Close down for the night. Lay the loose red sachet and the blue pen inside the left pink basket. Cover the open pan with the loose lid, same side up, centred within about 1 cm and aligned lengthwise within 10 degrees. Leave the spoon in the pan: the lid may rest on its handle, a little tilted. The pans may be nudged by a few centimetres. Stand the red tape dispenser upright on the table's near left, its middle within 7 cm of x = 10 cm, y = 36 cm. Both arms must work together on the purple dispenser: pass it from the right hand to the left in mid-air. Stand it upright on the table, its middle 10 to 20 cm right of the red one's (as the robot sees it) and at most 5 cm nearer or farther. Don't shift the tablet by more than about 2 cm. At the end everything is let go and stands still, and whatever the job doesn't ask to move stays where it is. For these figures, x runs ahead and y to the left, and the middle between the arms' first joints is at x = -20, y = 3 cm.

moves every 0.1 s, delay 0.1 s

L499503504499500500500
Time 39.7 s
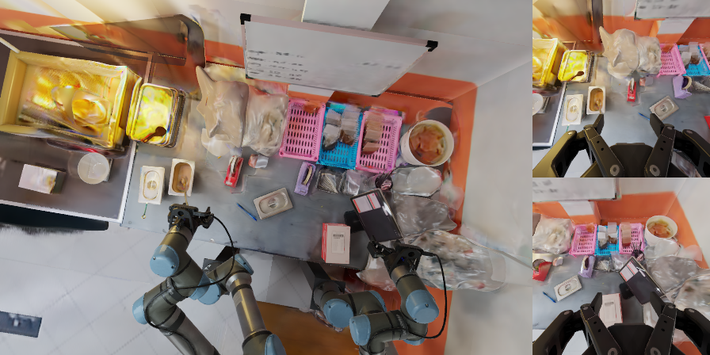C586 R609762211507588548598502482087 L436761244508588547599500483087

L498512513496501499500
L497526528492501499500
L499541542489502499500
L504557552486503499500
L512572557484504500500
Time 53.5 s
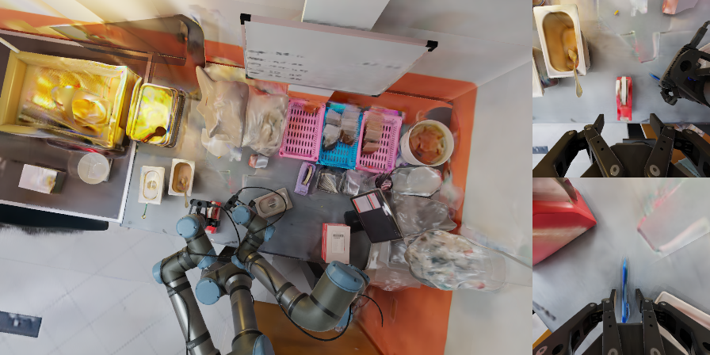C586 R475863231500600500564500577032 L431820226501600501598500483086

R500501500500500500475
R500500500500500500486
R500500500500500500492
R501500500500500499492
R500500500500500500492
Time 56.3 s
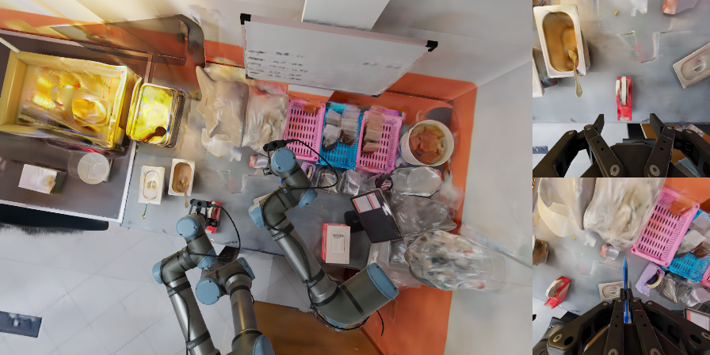C586 R514791277500600500597500525008 L431820226501600501598500483086

hold
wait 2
R505510513500503500492
R519538545500510500492
R543577584500519500492
R570610607500525500492
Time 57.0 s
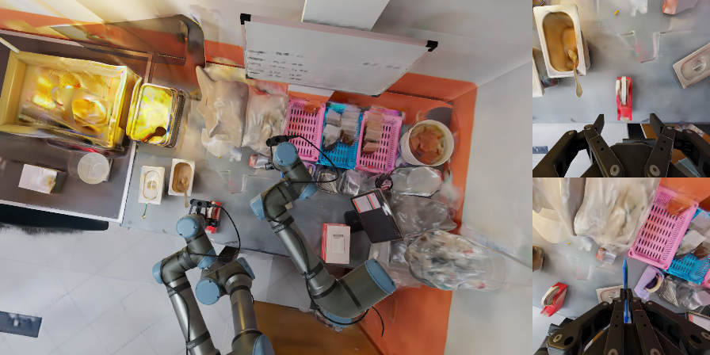C586 R518800287501600500598500518008 L431820226501600501598500483086

R553578571500517500492
R561581562500516500492
R563580554500516500492
R557570546500514500492
R532539523500508500492
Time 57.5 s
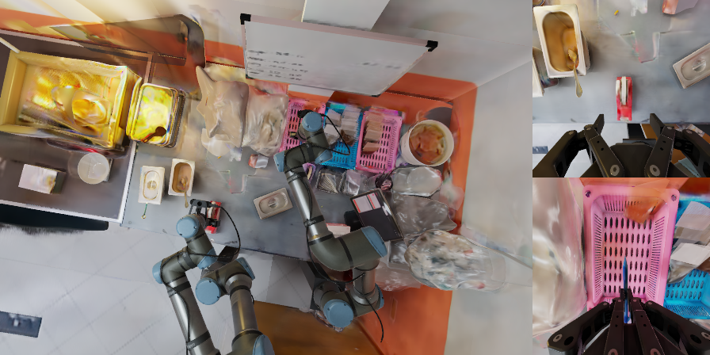C586 R547841321501600499599499488008 L431820226501600501598500483086

R511512507
R509510506
hold
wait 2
R500504500
R500509500
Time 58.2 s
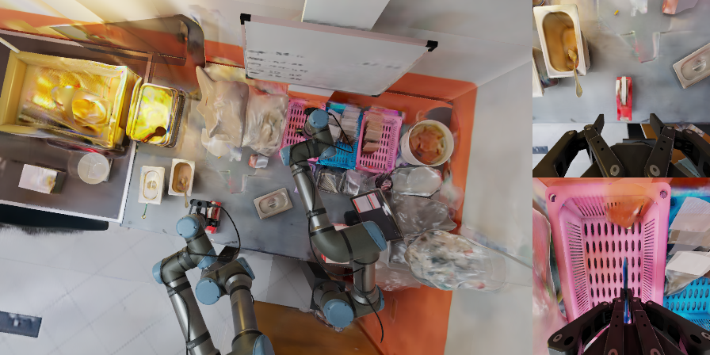C586 R552848324501600499599499483008 L431820226501600501598500483086

R500514500
R500516500
R500516499
R500515499
R500515499
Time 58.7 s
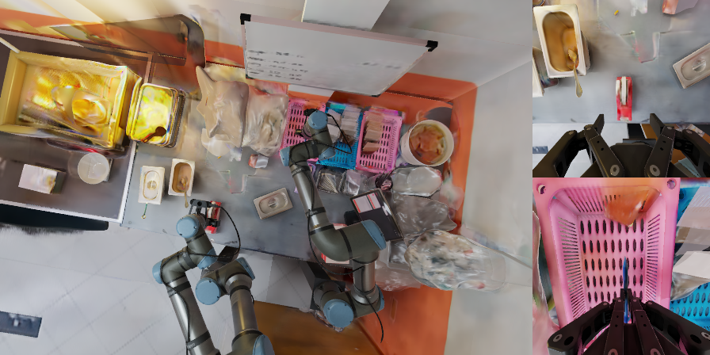C586 R552853324500600500599499483008 L431820226501600501598500483086

R500515500
R500514499
R500513499
R500508499500500500514
R500505500500500500514
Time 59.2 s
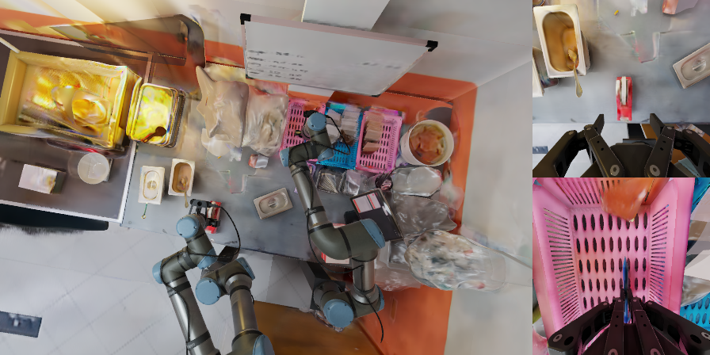C586 R552858324500600500599499483008 L431820226501600501598500483086

R500502500500500500514
R500501500
R500495500
R500490499
R500471499
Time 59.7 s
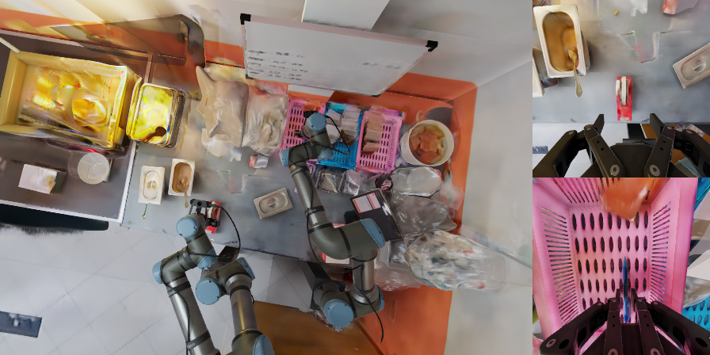C586 R552858324501600500599499483022 L431820226501600501598500483086

R500455500
R502446498500497500506
R505449494500494500506
R511456487500488500520
R516462482501484501515
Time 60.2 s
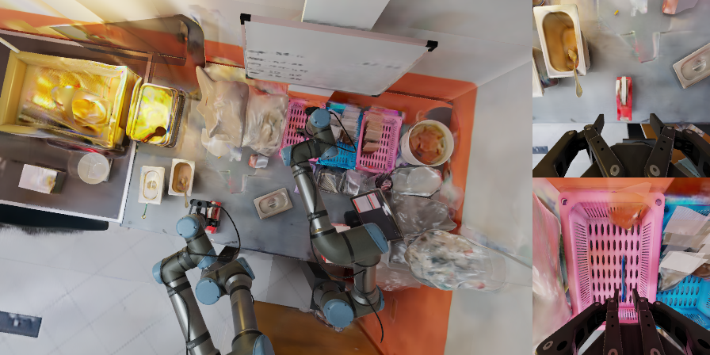C586 R553840323501600499599499488029 L431820226501600501598500483086

R518467478500481500528
R518468478500480500516
R518467478500480500529
R519468477500480500517
R518468477500481500529
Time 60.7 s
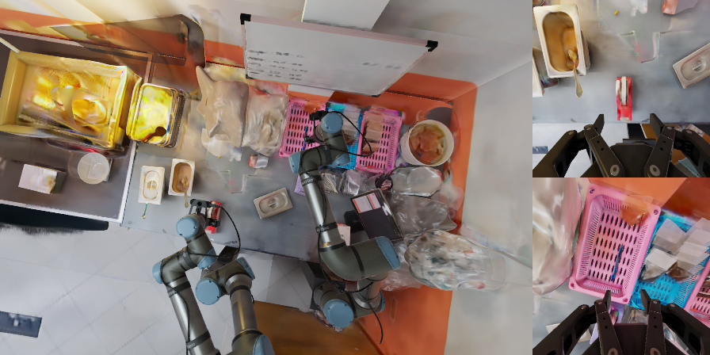C586 R561825313500600500598500518065 L431820226501600501598500483086

R518468478500481500517
R512479486500488500514
R506490494500495500500
hold
hold
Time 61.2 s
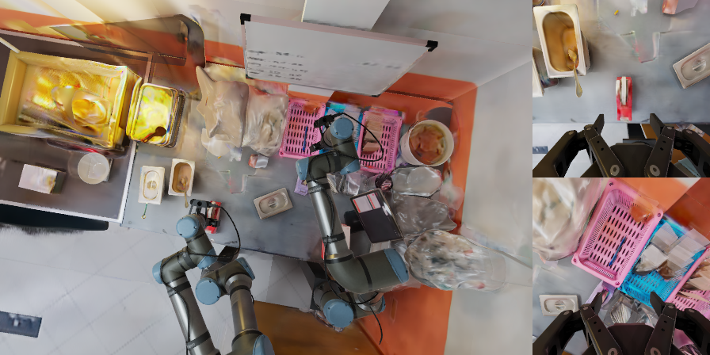C586 R566815307500600500593500537087 L431820226501600501598500483086

hold
R489502500502496499500
R460507500505484496500
R419512499509469493500
R383515492512456490500
R363515481515450489500
R359513469516449488500
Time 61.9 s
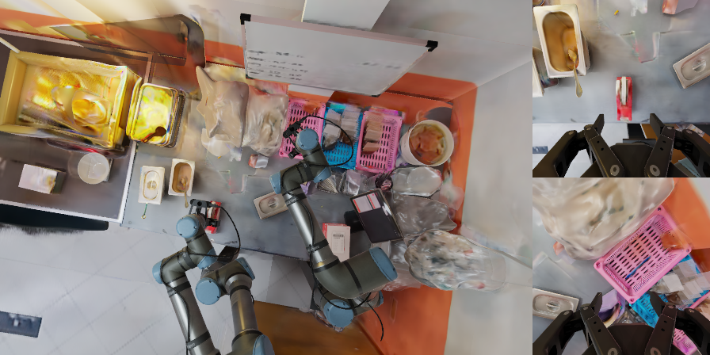C586 R536820306507599513570486570087 L431820226501600501598500483086

R370509461516453489500
R395506460513461490500
R433502470509475494500
R471500485504489497500
R493499496
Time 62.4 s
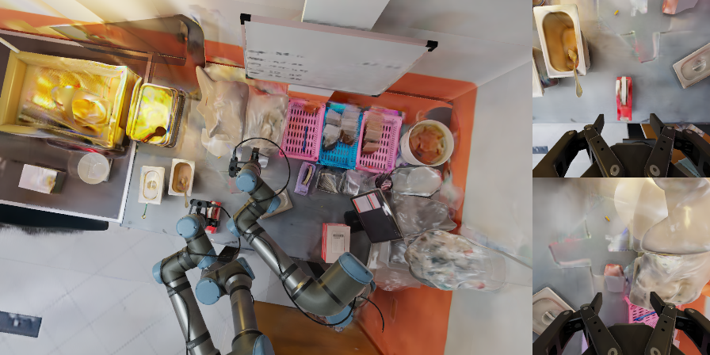C586 R488824292506593536516463592087 L431820226501600501598500483087

hold
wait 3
R499515501
R498550502
R500582501
R502578499
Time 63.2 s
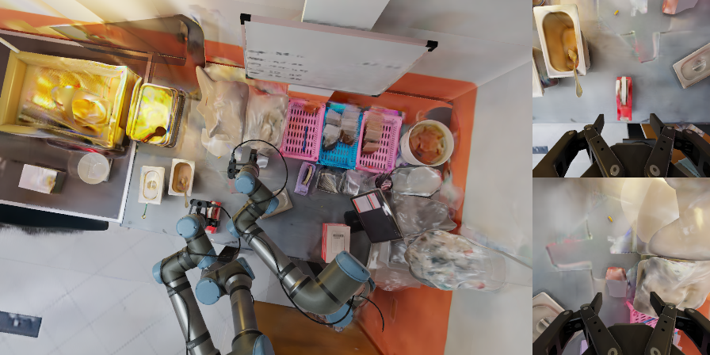C586 R486834292506593537515462591087 L431820226501600501598500483087

R502542498
R501513499
R501502500
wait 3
R500503501500505500500
R499505502500510500500
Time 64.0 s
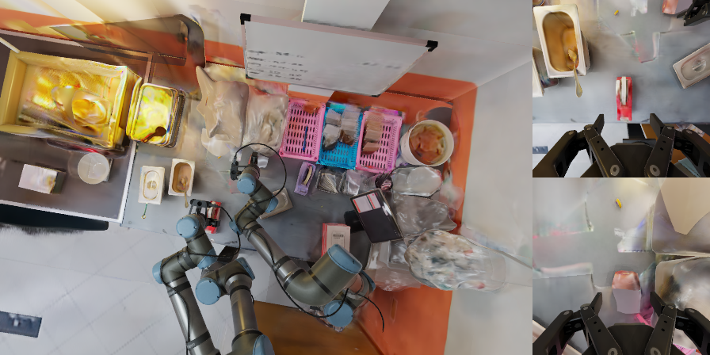C586 R487849291506593537515462591087 L431820226501600501598500483087

R498506503500513500500
R497505503500513500500
R499508503500508500500
R500510504500504500500
R501512504
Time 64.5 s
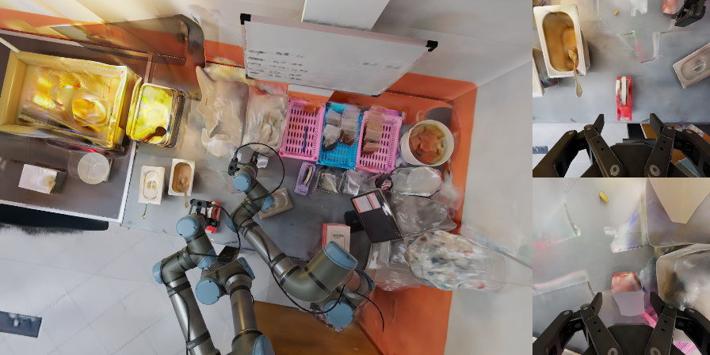C586 R487852292512593536530462588087 L431820226501600501598500483087

R501512505
R500511505
R501511505
R501510505
R501510505
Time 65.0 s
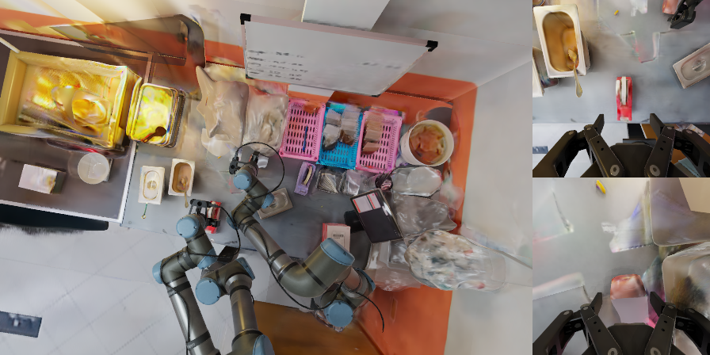C586 R487857294513593535530462588087 L431820226501600501598500483087

R500506503500500501460
R500502501500500501460
R499499500500500500460
R500499500500500500460
R500500500500500500460
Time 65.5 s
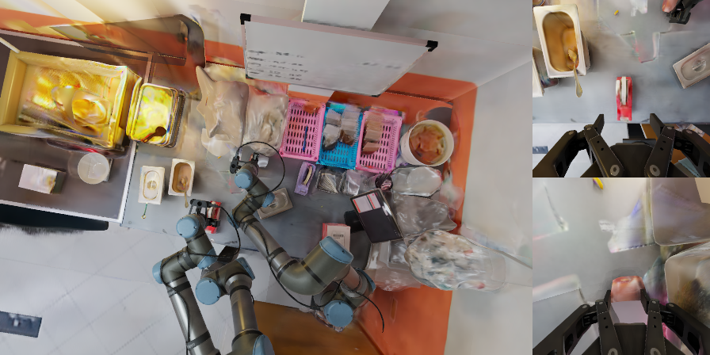C586 R487859295512593536530462588052 L431820226501600501598500483087

R501502499499500500460
R501502499499500500460
R501502499499500499460
R501502499500500499460
R501502499500500499461
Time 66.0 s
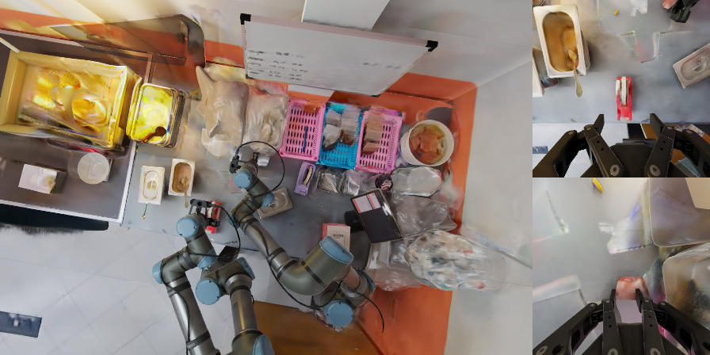C586 R487858296512593536530462588037 L431820226501600501598500483087

R501503498499500500465
R501503498499500500469
R501503498499500500473
R501501498499500500478
R500501498499500500486
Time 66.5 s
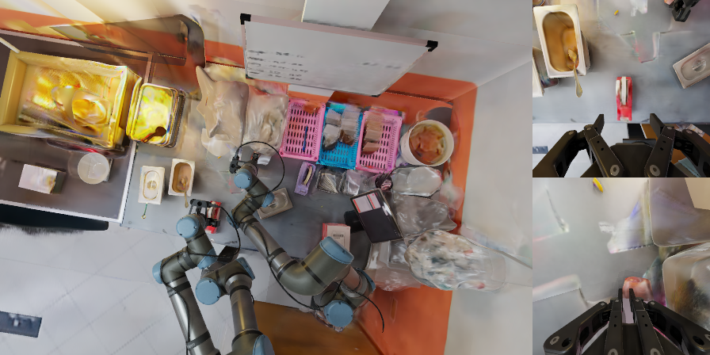C586 R487858296512593536530462588011 L431820226501600501598500483087

R501500498499500500494
hold
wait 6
R499478491500498500500
R499456482499495500500
R500439474498490500500
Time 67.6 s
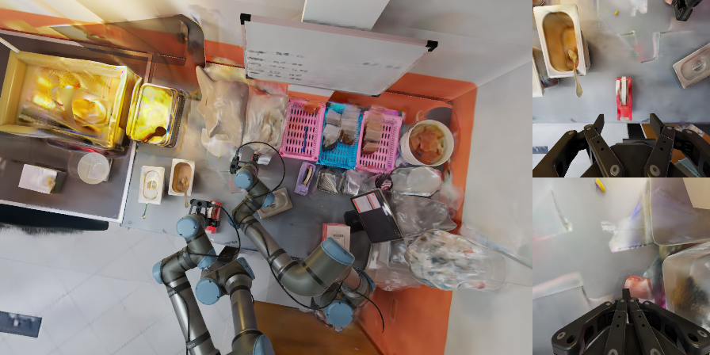C586 R488854293512593535529463588001 L431820226501600501598500483087

R503440473496487500500
R505441473495485500500
R505441473495485501500
R505441473496484501500
R506441473496485501500
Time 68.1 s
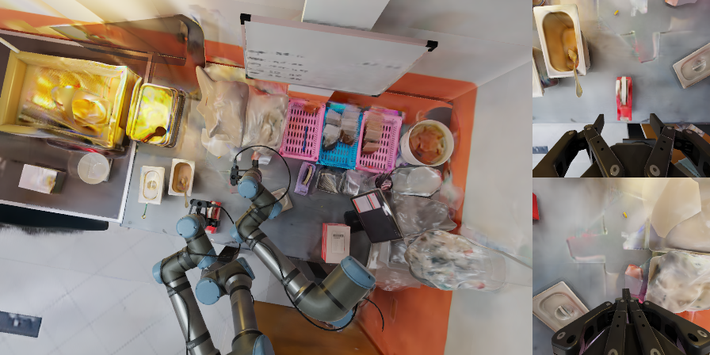C586 R489827281504595531509469595001 L431820226501600501598500483087

R506441473496485500500
R505440473495485501500
R502461483497490501500
R500483493499496501500
hold
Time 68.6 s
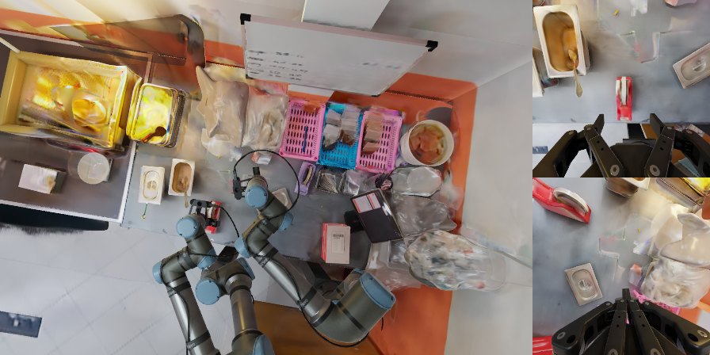C586 R491804271497597525490475596001 L431820226501600501598500483087

hold
hold
hold
R499496500500500500540
R500494500500500500540
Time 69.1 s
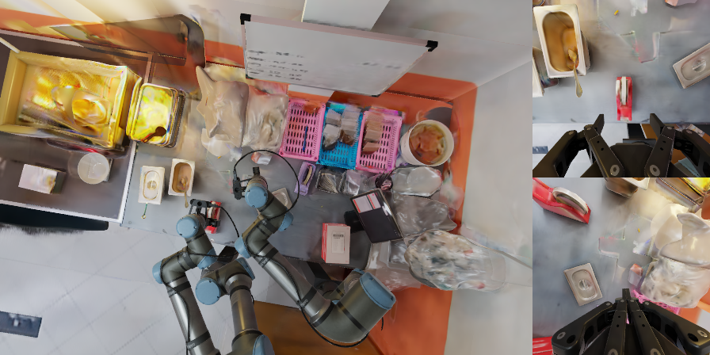C586 R491804271497597525490475596001 L431820226501600501598500483087

R500494500500500500540
R500497500500500500540
R500498500500500500540
R500499500500500500540
R500499500500500500538
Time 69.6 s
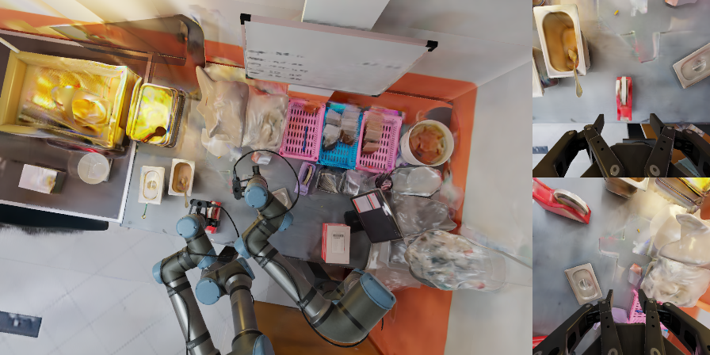C586 R491803271497597525490475596055 L431820226501600501598500483087

R500499500500500500526
R500499500500500500514
R500500501
R500500501
R500500500
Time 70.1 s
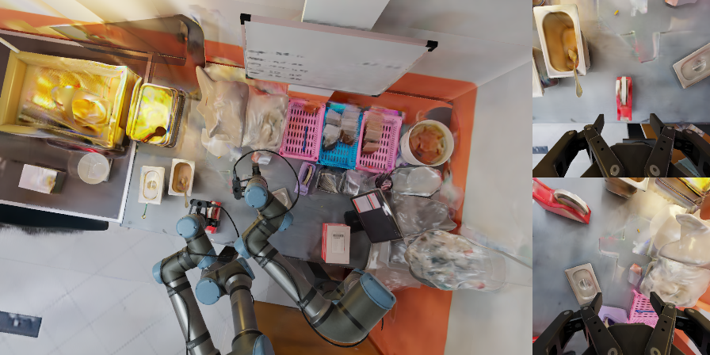C586 R491803271497597525490475596087 L431820226501600501598500483087

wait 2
L500485500
L500470500
L499458501
L500459500
L500474500
L500489500
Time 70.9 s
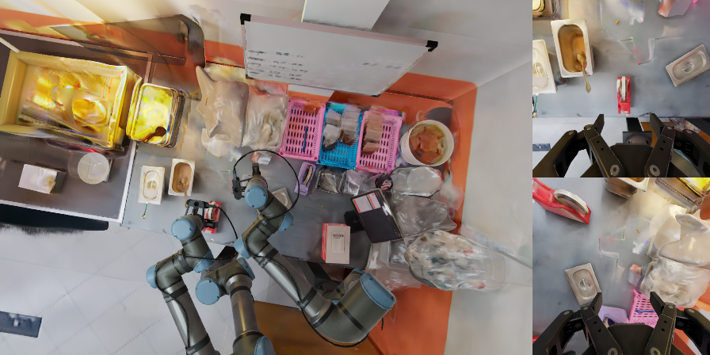C586 R491803271497597525490475596087 L431807226501600500598499483087

hold
hold
R499506505501502500500
R496521515502508499500
R494543530503516499500
R493563541504523498500
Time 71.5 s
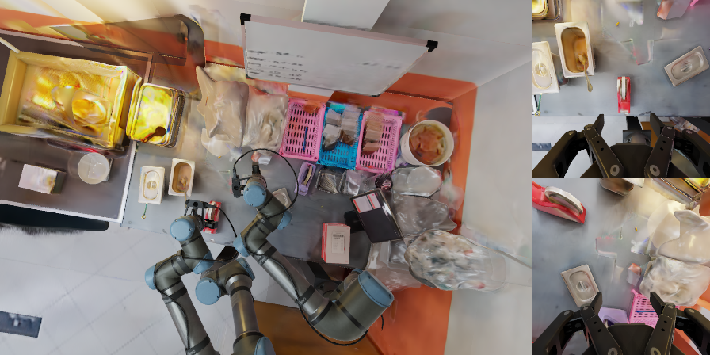C586 R491808274500596526496474596087 L431805226501600501598500483087

R495575546506527499500
R498581544507528499500
R501577539507527499500
R502564530506522499500
R502542519504514500500
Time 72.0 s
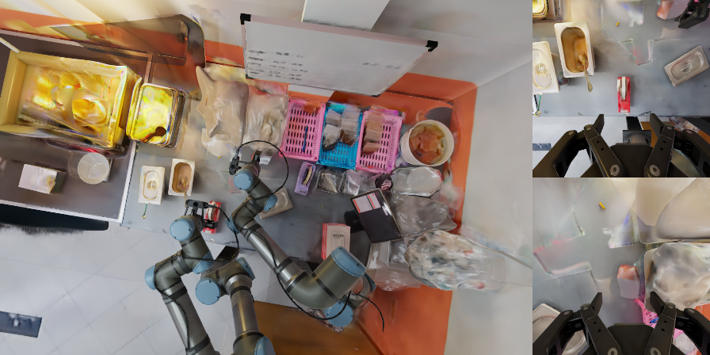C586 R490841292514594532533465587087 L431805226501600501598500483087

R502520509502506500500
R501505503
hold
hold
hold
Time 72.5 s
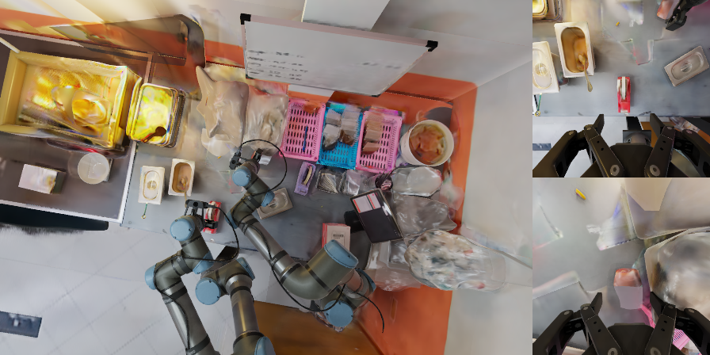C586 R490848295517593534541462583087 L431805226501600501598500483087

R496499496500496499487 L497500499
R492497492499491497487 L494499498
R489496489499488496488 L492499497
R489495493499485495486 L491499496
R490497496499482494486 L490499495
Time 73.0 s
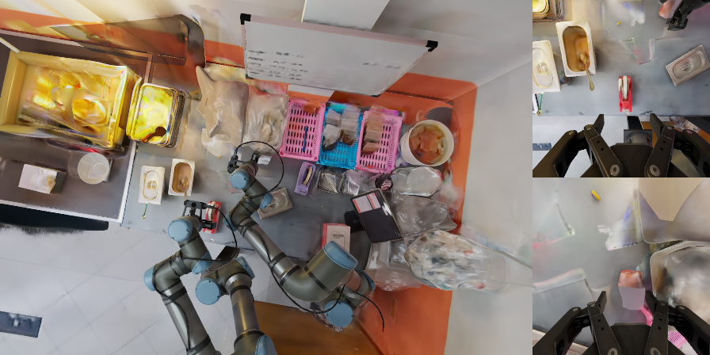C586 R488848293517592534530462587074 L429805225501600501598500483087

R490497502499479493475 L489499494
R490498504499479493487 L489499495
R490499507499480494476 L489499495
R490501508498480494487 L489499495
R491501510498480493476 L489498494
